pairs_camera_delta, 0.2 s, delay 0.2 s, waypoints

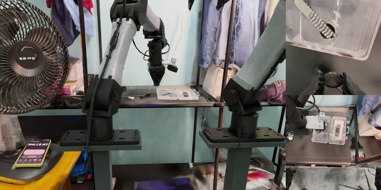R 205 -297 648, -5 52 85, 100 -1 7, 94. L 65 -58 918, 7 91 41, 12 40 -91, 23. Camera 251, 0 -97 -25

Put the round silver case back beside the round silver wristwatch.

R: position x=+0 y=+0 z=+0 rotation rx=-0.8 ry=+0.1 rz=+0.0 | L: position x=+50 y=+2 z=+15 rotation rx=+2.2 ry=-4.7 rz=-6.7 grip=-4
